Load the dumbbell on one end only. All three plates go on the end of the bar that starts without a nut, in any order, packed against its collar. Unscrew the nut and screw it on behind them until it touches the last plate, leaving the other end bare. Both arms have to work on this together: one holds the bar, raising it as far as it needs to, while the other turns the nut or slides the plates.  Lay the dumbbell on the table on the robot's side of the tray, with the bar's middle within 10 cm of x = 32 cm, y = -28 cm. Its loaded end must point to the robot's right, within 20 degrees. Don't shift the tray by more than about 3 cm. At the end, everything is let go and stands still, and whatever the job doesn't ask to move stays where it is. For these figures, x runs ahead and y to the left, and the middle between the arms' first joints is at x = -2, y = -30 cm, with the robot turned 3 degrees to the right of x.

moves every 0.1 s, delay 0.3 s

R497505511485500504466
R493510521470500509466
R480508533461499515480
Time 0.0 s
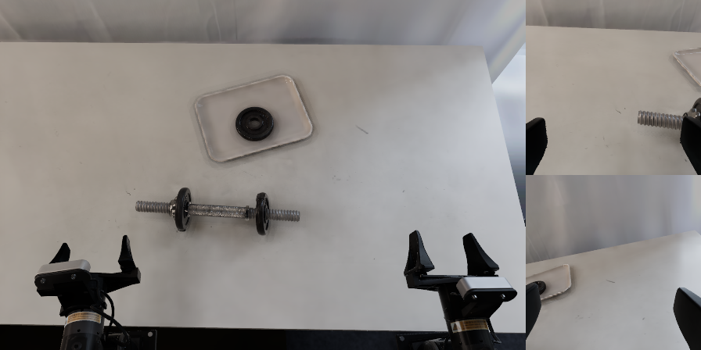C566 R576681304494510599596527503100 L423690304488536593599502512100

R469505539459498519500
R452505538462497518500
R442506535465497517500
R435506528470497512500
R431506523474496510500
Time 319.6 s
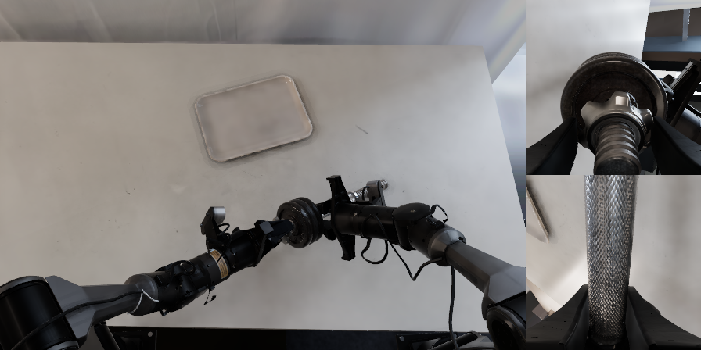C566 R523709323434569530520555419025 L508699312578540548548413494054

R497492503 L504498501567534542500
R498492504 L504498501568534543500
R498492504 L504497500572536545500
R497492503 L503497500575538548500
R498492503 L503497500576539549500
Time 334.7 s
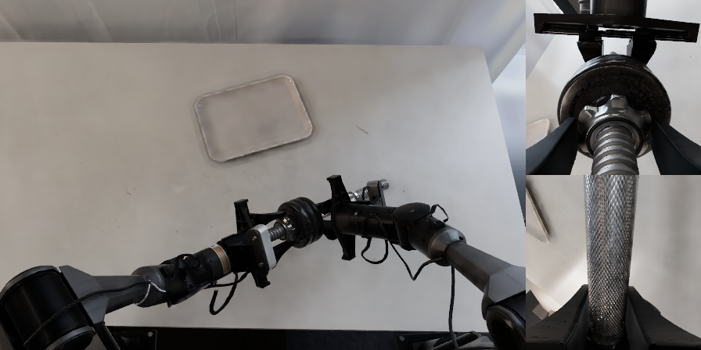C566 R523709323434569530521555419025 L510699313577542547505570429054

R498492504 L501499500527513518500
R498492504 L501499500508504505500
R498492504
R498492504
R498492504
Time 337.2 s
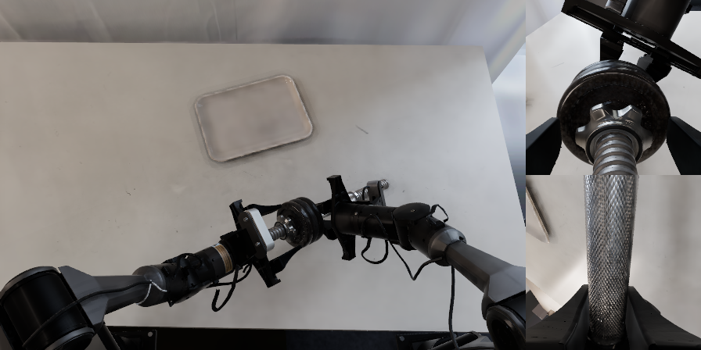C566 R523709323434569530521555419025 L511699313579541546552495415079

R498492504 L497505499427465454500
R498492504 L497505499427465454500
R497492504 L497505500426465454500
R497492504 L497504500450476469500
R498492504 L497504500473487485500
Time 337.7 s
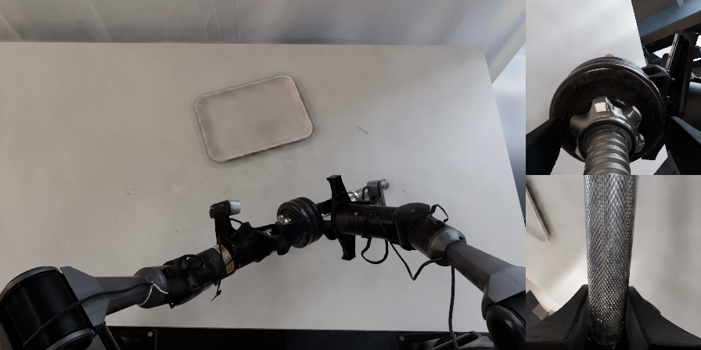C566 R523709323434569530521555419025 L511699313579538548542409502079

R498492504 L497504500492496497500
R498492504 L497504500
R498492504 L498502500
R497492504 L498501500
R497492504 L498501500
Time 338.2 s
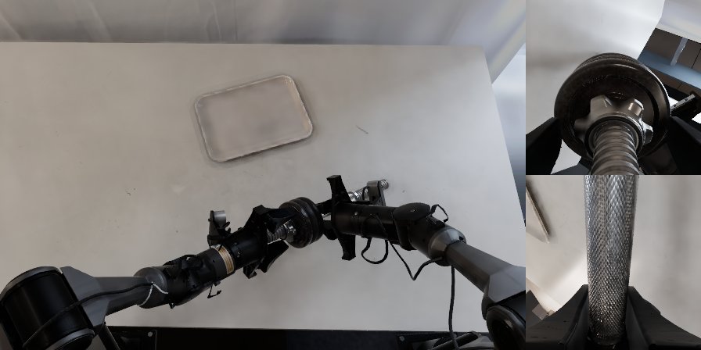C566 R523709323434569530521555419025 L511700313579538549513413548079

R498492504 L498502500
R498492504 L498502500
R497492503 L498501500
R497492504
R498492504
R498492504
R498492504
R497492504
R497492504 L500500500500500500495
R498492504 L500500500500500500495
R498492504 L500500500500500500492
R498492504 L500500500500500500492
R498492504 L500500500500500500492
R497492504 L500500500500500500492
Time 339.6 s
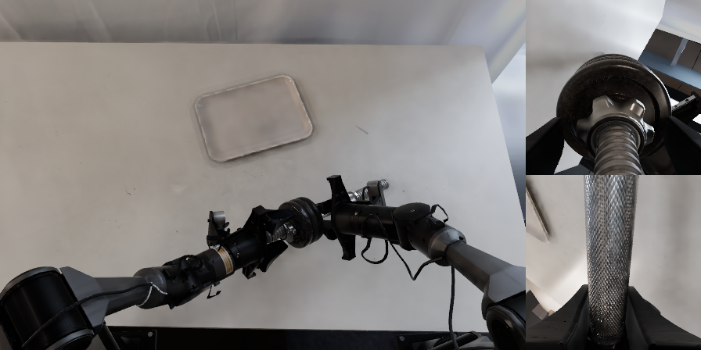C566 R523709323434569530521555419025 L510700313578539549513413548072

R497492503 L500500500500500500492
R498492503 L501500500500500500492
R498492504 L500500500500500500492
R498492504 L500500500500500500492
R498492504 L500500500500500500492
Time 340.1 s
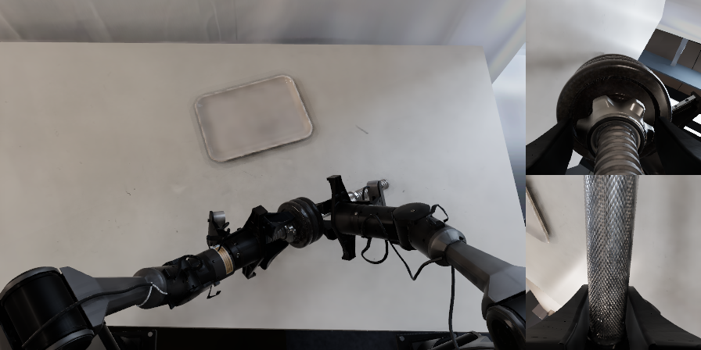C566 R523709323434569530521555419025 L510700313578539549513413548057

R497492504 L500500500500500500495
R497492504 L500500500500500500495
R498492504 L501500500519509512506
R498492504 L502500501539519524500
R498492503 L502500502560529538500
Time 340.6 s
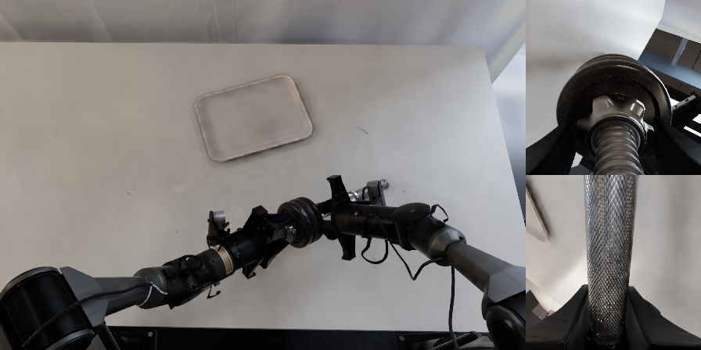C566 R523709323434569530521555419025 L510700313578539549513413548055

R498492504 L502499501572535545500
R498492504 L502499500578538549500
R498492504 L502499500580539550500
R498492504 L503499501574537546500
R498492504 L505500501568534542500
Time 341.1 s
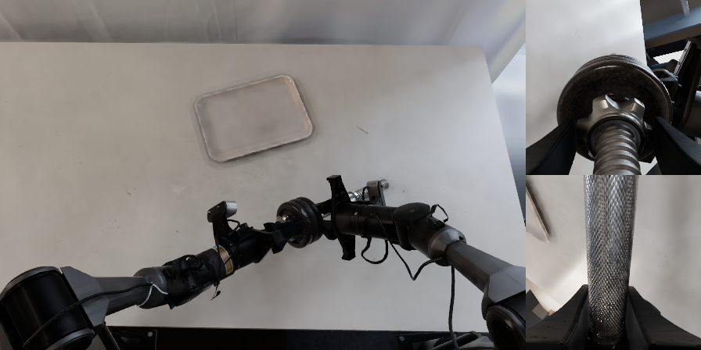C566 R523708323434569530520555419025 L510700313579540547558426467055

R498492504 L505500501569535543500
R498493504 L504499501574537546500
R498492504 L504499501579539549500
R499492504 L504499500580540550500
R499492504 L504499500580540550500
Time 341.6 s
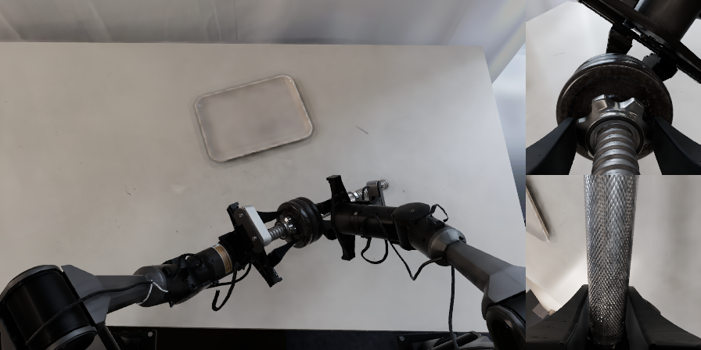C566 R523708323434569530521555419025 L510700314577543547536532412055

R499493504 L504499500579539550500
R499492504 L504500500553527534500
R499492505 L503500500528514518500
R499492505 L503500500508505505500
R499492504 L503500500
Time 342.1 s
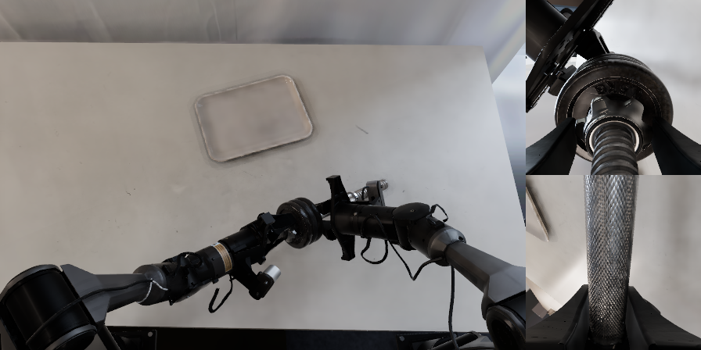C566 R523708323434569530521555419025 L510700314576542549455589493055

R499492504 L503500500
R499492505 L503500500
R499492505 L502500501
R499492504 L502500501
R499492504 L502500500
R498492504
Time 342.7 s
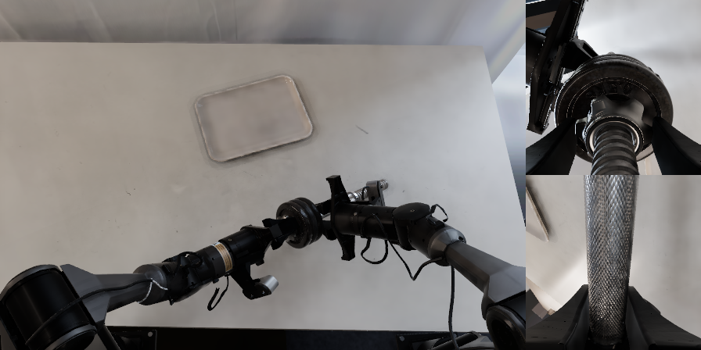C566 R523708323434569530521555419025 L511700314576542549451587501055

R498492504
R498492504
R498492504
R498492504 L501500499500500500524
R498492504 L500501499500500500524
R498492504 L500501499476488485515
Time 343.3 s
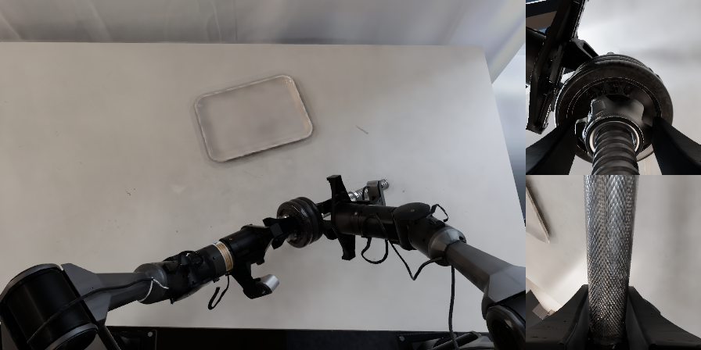C566 R523708323434569530520555419025 L511700314576542549451587500055

R498492503 L499501500452477470500
R498492503 L499500500433468458500
R498492503 L498500501427464453500
R498492503 L498499501426463452500
R498492503 L497500501426463452500
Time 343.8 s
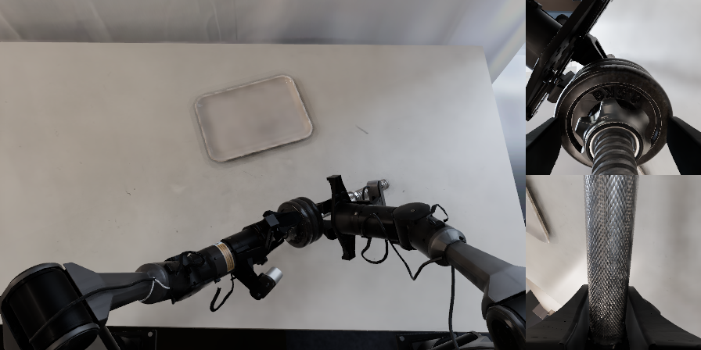C566 R523708323434569530520555419025 L511700313577543547470590468079

R498492504 L497501500425463453500
R498492503 L496502500424463453500
R498492503 L496502500424463453500
R498492503 L496502500425463453500
R498492503 L496502499425463453500
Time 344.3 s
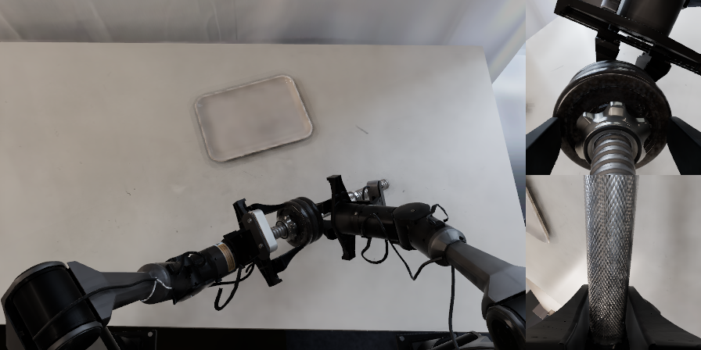C566 R523708323434569530520555419025 L512700314579541546550499414079

R498492503 L496502499425463453500
R498492503 L496502500425464453500
R498492503 L496502500425464453500
R498492503 L495502500449475469500
R498492503 L495502500473487485500
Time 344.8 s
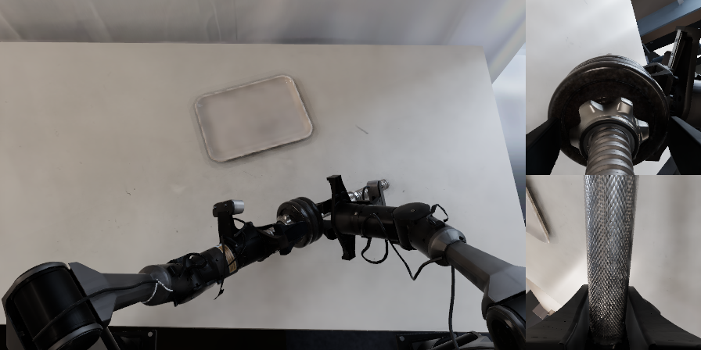C566 R523708323434569530520555419025 L512700314580538547542409501079

R498492504 L496501500492495496500
R498492503 L496500500
R498492503 L496499500
R498492503 L496499500
R498492503 L497500500
